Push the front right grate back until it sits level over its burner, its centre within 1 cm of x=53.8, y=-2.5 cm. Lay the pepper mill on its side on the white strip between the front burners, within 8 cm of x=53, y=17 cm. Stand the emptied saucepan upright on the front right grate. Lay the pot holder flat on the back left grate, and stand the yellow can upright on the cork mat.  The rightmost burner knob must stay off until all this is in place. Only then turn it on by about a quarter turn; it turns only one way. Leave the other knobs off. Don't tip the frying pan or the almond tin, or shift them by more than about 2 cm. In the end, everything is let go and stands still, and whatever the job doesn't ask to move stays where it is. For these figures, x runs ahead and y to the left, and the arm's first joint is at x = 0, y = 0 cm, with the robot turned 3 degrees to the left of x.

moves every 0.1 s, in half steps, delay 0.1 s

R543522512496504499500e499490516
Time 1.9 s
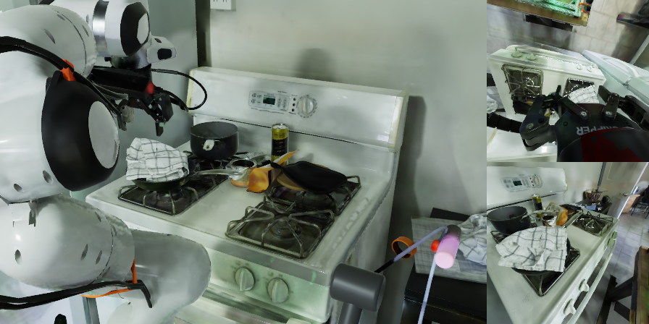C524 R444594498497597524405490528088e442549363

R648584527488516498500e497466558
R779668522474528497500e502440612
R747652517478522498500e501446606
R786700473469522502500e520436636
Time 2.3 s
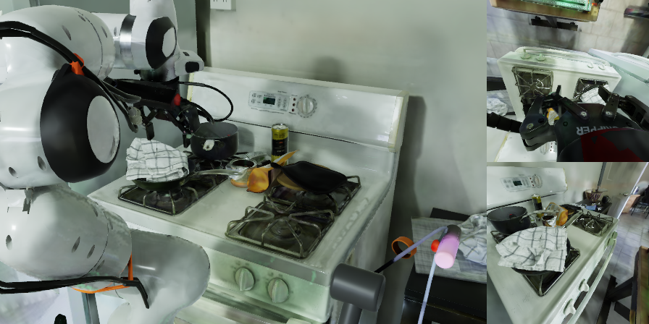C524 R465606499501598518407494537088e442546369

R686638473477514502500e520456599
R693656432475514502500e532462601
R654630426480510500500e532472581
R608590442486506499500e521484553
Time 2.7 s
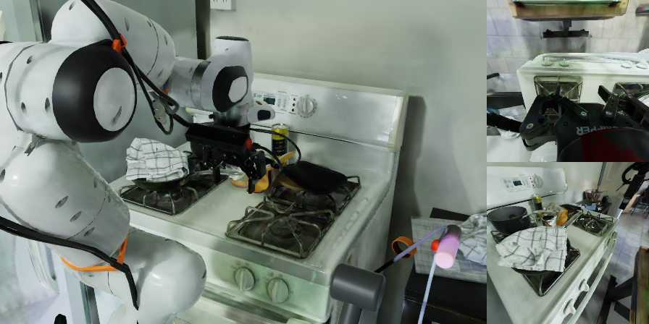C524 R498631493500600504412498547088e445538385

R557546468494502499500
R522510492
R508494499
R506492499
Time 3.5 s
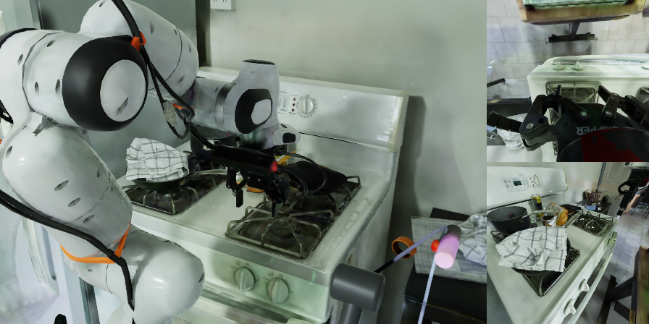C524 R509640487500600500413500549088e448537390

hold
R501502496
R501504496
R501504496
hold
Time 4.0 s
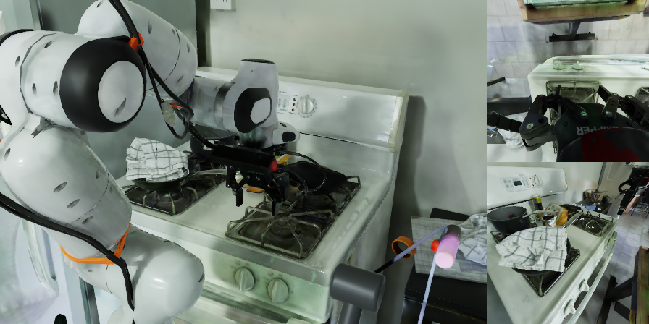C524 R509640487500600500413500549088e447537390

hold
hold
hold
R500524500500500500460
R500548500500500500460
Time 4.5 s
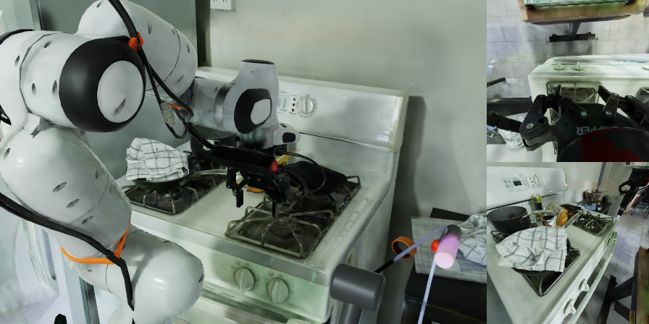C524 R509640487500600500413500549087e447537390

R498570498500500502460
R498586498498500502460
R500592500498500502460
R502592502498500502460
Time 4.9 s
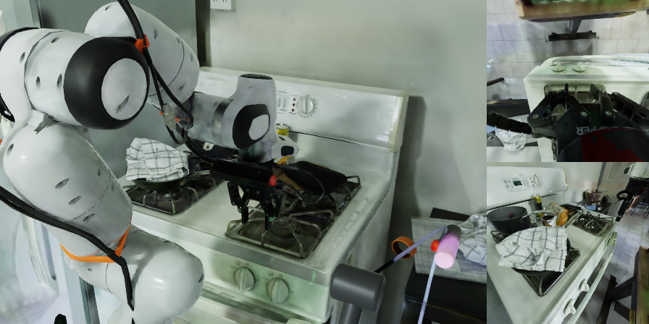C524 R508649486501600501413500549052e449536392

R506582509498500502460
R511572518498500502463
R519548530498500502472
R524530537498500502482
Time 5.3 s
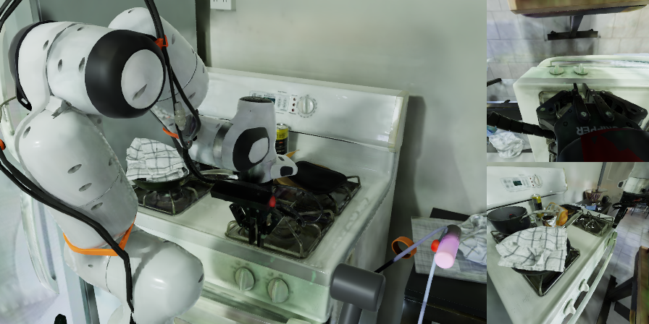C524 R508660487501600501413500549014e453535398

R527514543497500504491
R531506550
R533504555
R532504557
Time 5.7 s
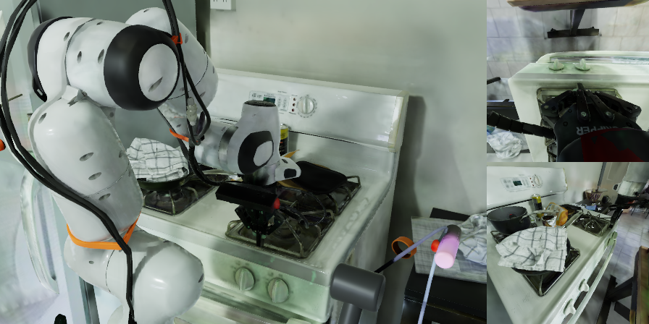C524 R511662491501600501413500548000e456535404

R524506545
R516506533
R508506522
R505504517
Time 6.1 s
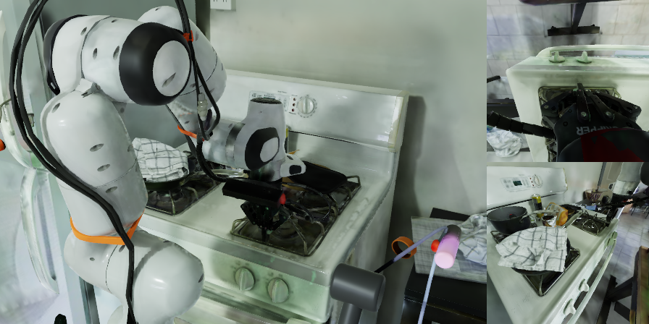C524 R514662495501600501412500548000e459534409

R497482506
R489462494
R484424501498502502517
R478392508500502502517
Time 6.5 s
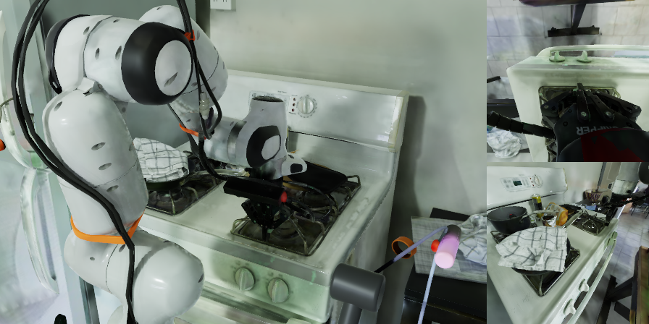C524 R514661496500600500412500548002e459535409

R473366515500502502529
R470356519500502502519
R466358520500504502526
R465362522500506502517
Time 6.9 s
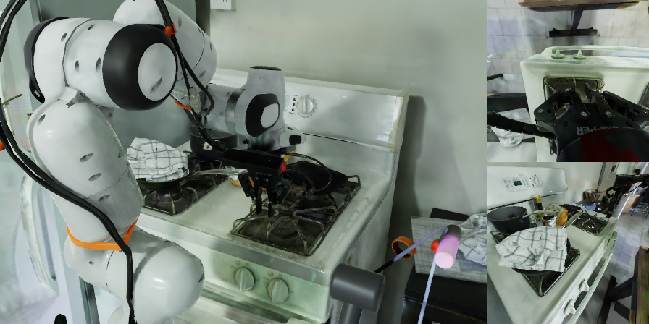C524 R513643499501600500412501547031e455535403

R468386519499506504523
R473404515499506504515
R480442509497506504506
R483470503497506504500
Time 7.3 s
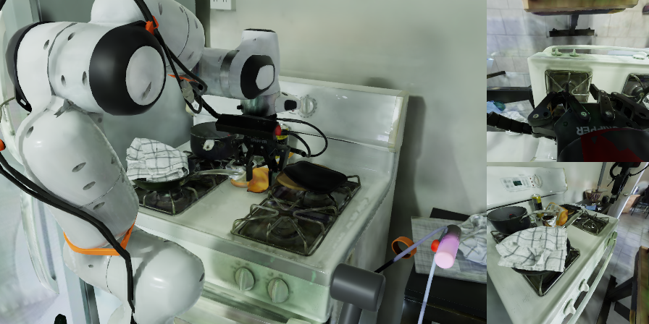C524 R511626502501600501411501546055e452535398

R484490499497506504500
R484498497497506504500
R484500497497508504500
R484500497497508504500
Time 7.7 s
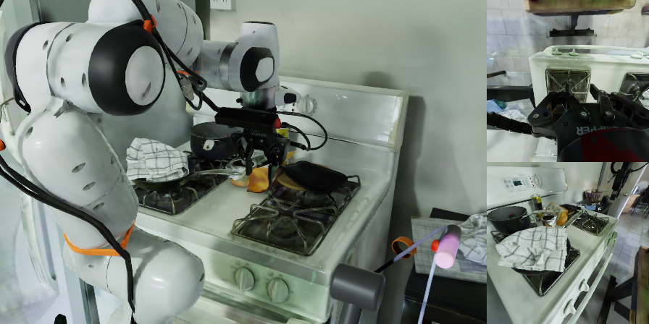C524 R510623502501600501411501546055e452535398

R488498500499506504500
R492498501
hold
hold
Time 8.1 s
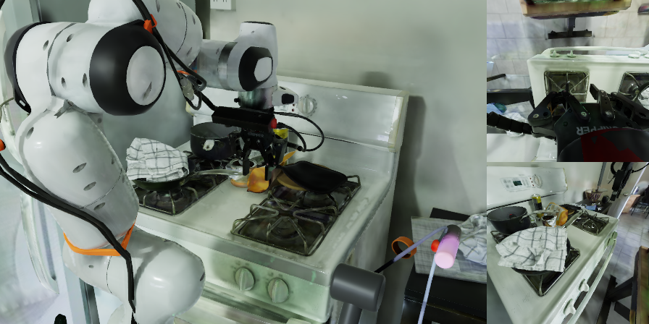C524 R509623502500600500413500549055e452535398

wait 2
R503498507e503500505
R507492528501500496500e513498517
R512482559501502492500e526496537
R514476600503504486500e539494566
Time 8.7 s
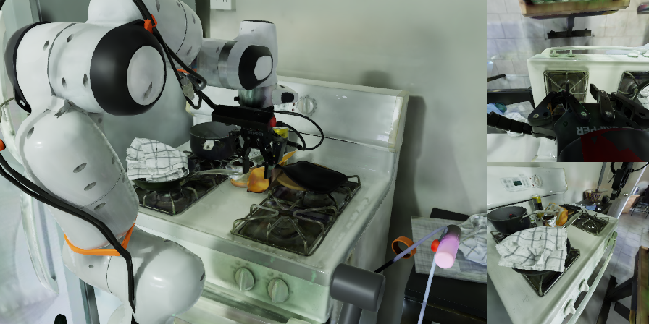C524 R508622504500600501413499549055e452535399

R519472642502504480500e551496597
R520472681504506476500e560502627
R511476716507506475500e561510654
R498484744511508474500e557522675
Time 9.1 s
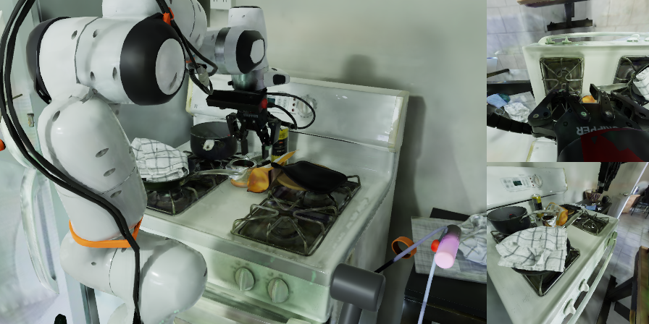C524 R508616521508600504415505552055e457535408

R480492763515508472500e547538689
R458500775519508473500e533556697
R469506704514506480500e521548650
R455512703516506481500e509560650
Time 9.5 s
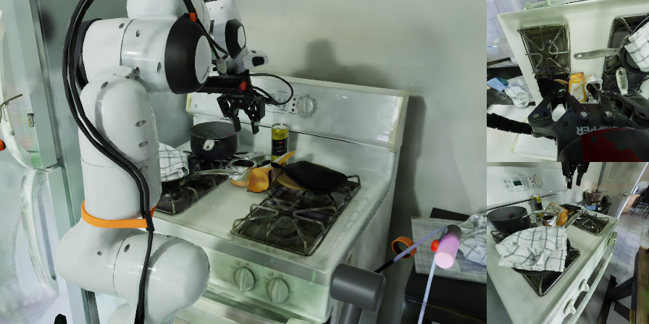C524 R502613555520597511418510556055e463538430

R442512707520506479500e495572648
R417514723526506478500e484588654
R390524724530506481500e472600653
R381532708529506485500e464606644
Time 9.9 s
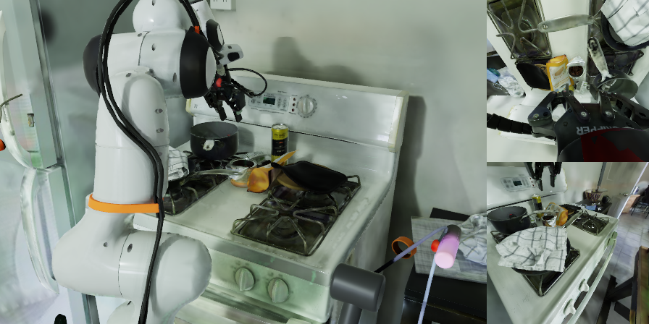C524 R489614582528594519421511561055e462547449

R385536682529504487500e461606627
R403532653526504489500e463600605
R427526621522502492500e469586582
R455516589518500493500e479566559
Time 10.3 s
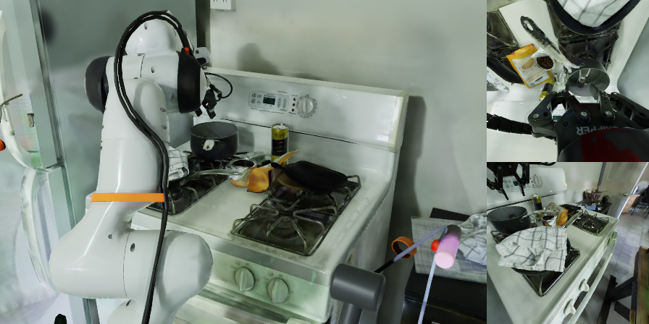C524 R470619605533590530424507564055e456558464

R485508560511498494500e489544539
R503502541509498496500
R511500528505498495500
R510502522505498495500
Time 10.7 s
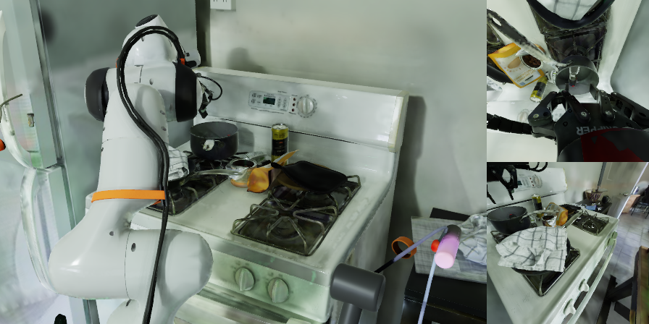C524 R465620612534588533424505565055e454564470

R507504520503498494500
R505508517503496496500
R503508515
R504506511
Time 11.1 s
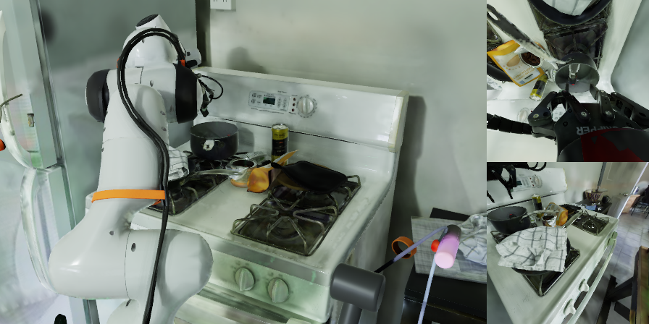C524 R465620613535587534424505565055e454565470

R503502507
hold
hold
hold
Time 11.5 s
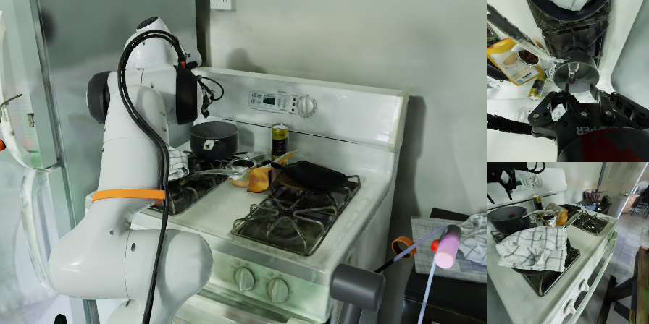C524 R466620614535587535424505565055e454566471

hold
hold
hold
R511526508501500494500
R521552520502502490500
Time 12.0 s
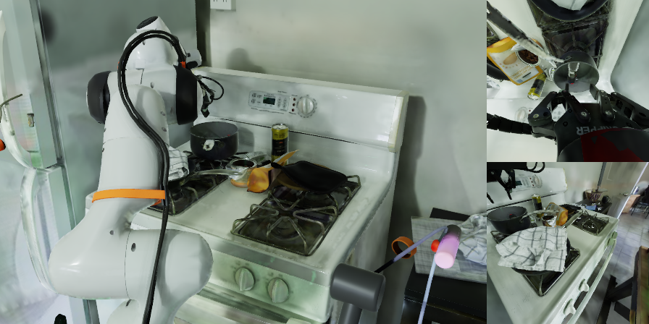C524 R466620615536586535424505565055e454566472

R529576530503502486500
R530592536503504484500
R524582535504506487500
R526578537506506491500
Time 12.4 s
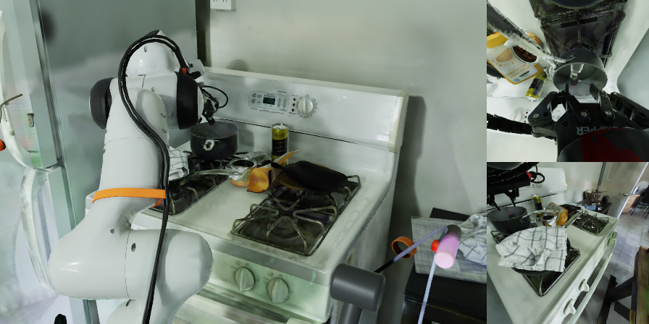C524 R470630618541584536424510564055e454570474

R529572540505506495500
R524550533505506497500
R528550534506506499500
R530552536506504501500
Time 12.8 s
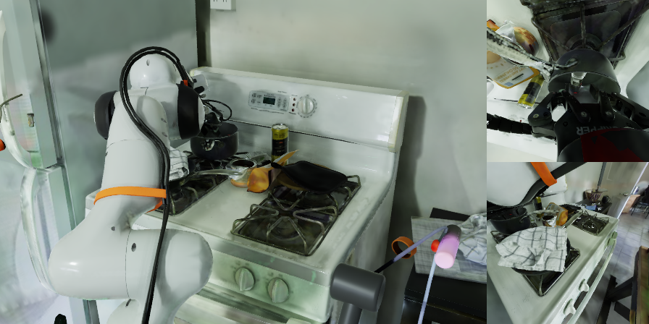C524 R474641622544582536424513564055e454578479

R534554537506504501500
R536556537504504501500
R532552534
R526546533
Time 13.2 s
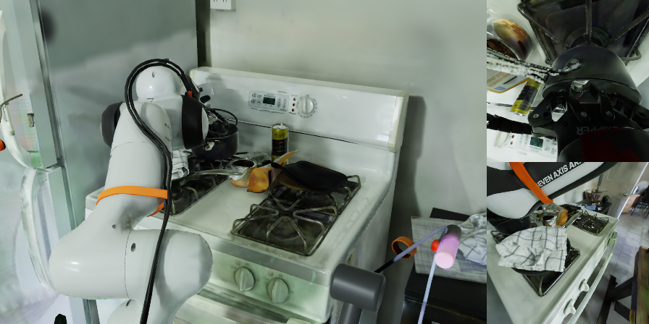C524 R479649625545582536425512565055e455584482

R516530525
R509516520
R502508513502500502460
R501502508502500502460
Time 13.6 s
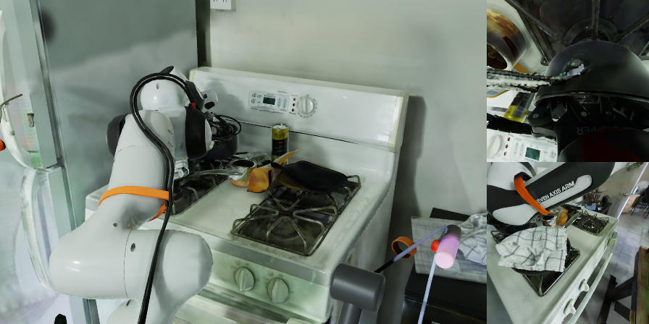C524 R482653628545581536425512566053e456591485

R501500506502500502460
R501502504500500502460
R500502502500502502461
R500502502500502502461
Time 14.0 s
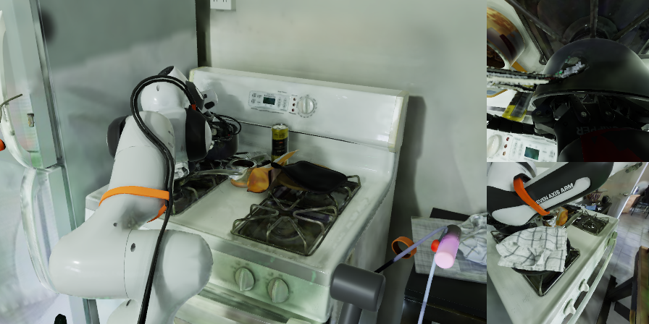C524 R481653629545581537425512565040e456592485

R500504498500502502461
R501504496
R501504496
R501504496
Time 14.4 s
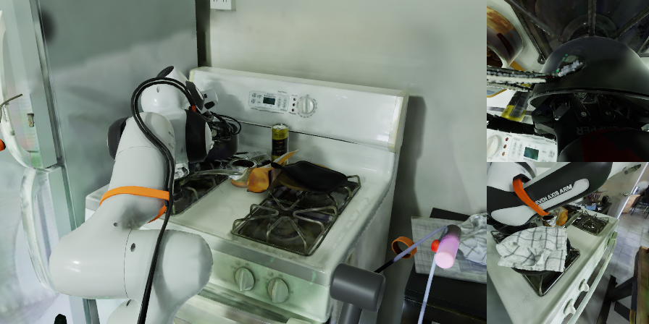C524 R481653629545581537425511566040e456593485

R501504496
R499484496
R497464495
R492432497502500498490
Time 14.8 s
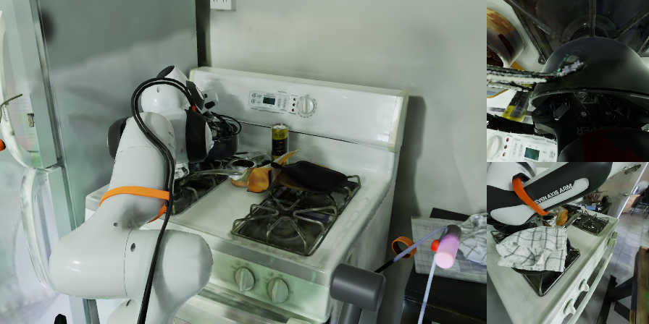C524 R482653629545581537426511566040e456593485

R488402498505498497490
R484374487507498493490
R480354476508498491490
R482348454505500493490
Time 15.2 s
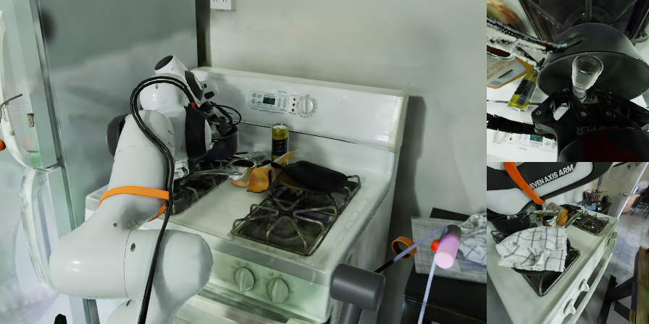C524 R481642630546580540426509566040e456589484

R489354435501500492490
R497378428497500493490
R501400427495500493490
R501438441495500493490
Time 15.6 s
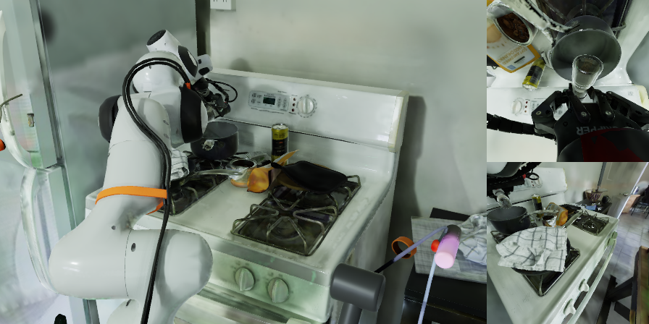C524 R479622627546578542426508567040e455578479

R500468455497500495490
R498488465497500495490
R499494473
R498492477
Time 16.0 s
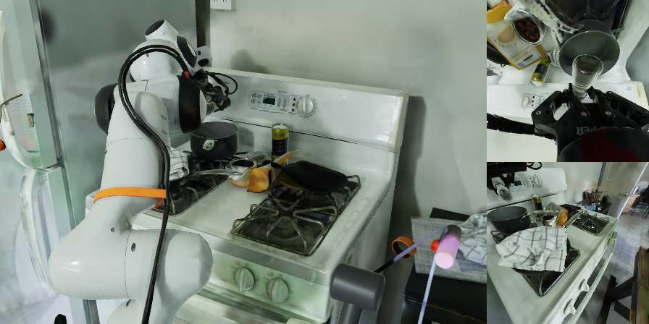C524 R480617623547579541426509567040e455572476

R498488479
R497488481
R499498484
R501512486
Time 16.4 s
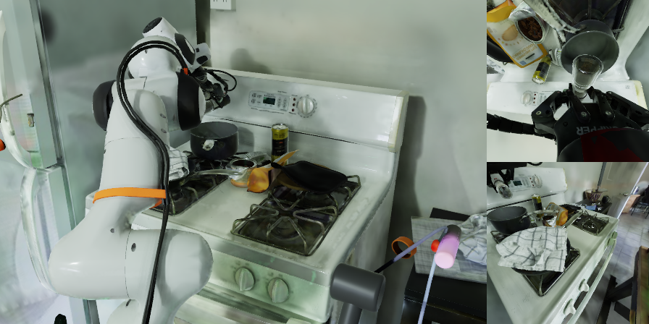C524 R479614621548578541426510566040e455570474

R503522492
R502522498
R501514504
R501504506
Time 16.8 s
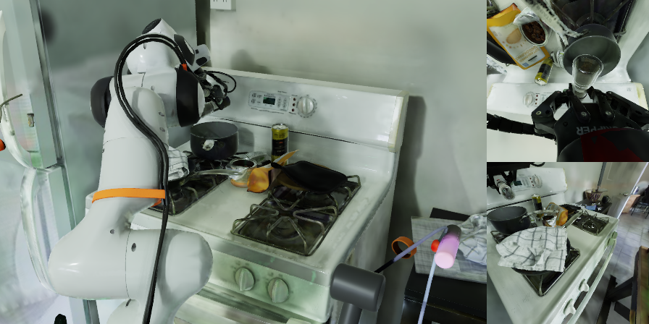C524 R479616619548578540426511567040e454568473

R499498506
R499496506
R499496506
R499496506
R499496504
R501496504
R501498504
R501500504
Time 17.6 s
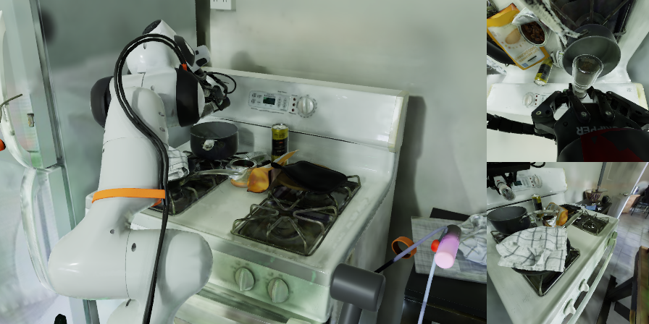C524 R479616620548578541426511567040e454568473

hold
R502502502
R500504502
R500504502
R500502500e500500500
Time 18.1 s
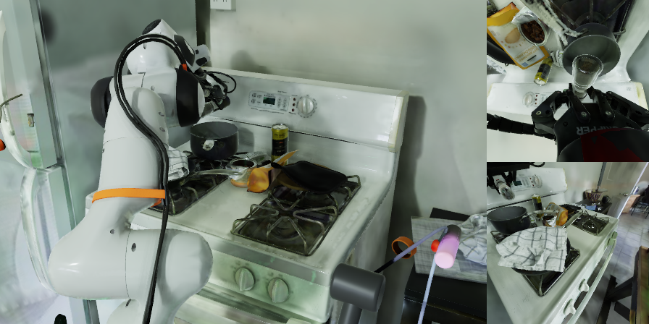C524 R479615620548578541426511567040e454568473

R501498494498496500490e503492494
R503494484498494502490e505478483
R505488470495490503490e508460469
R506482454493484505490e513440452
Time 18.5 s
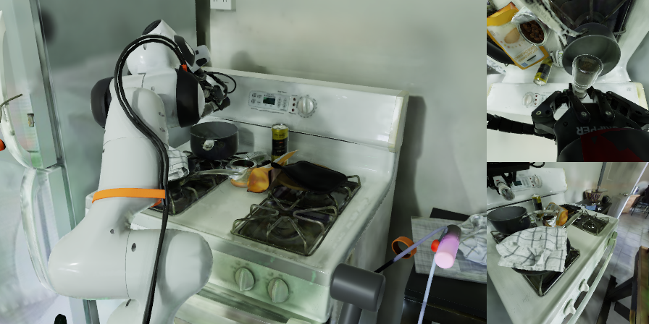C524 R480616620548578541426511566040e455568473

R506478434490480508490e517420432
R506476414490476512490e520402410
R503474393489474514490e522390390
R499478374489472514490e521384372
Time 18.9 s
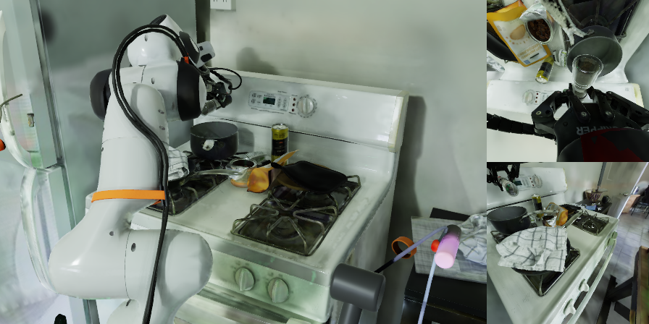C524 R481612616544579542421511561040e456562468

R494482355491470515490e518382355
R487490337491468517490e517384338
R484498320493466515490e514390324
R480504307493468515490e510400313
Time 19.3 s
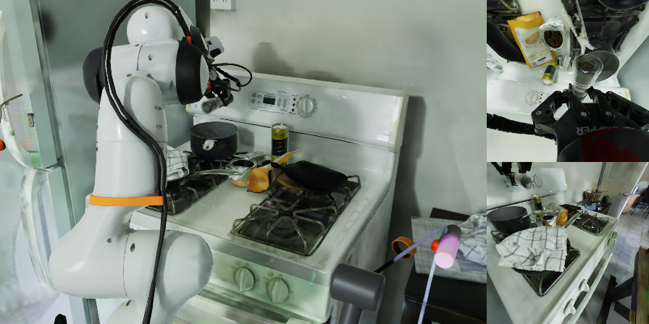C524 R483608603534583544414509551040e459550454

R478512297496468513490e506412302
R473520290500468512490e501426297
R472528287502470511490e495442292
R470536285502472509490e489456291
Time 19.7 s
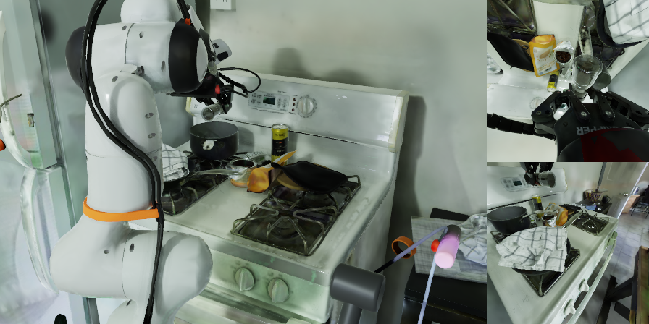C524 R483608582524585547408504539040e460539433

R470544287505474507490e485472294
R471550293507476505490e482486299
R473554302508478503490e478500309
R475558313508480501490e474512318
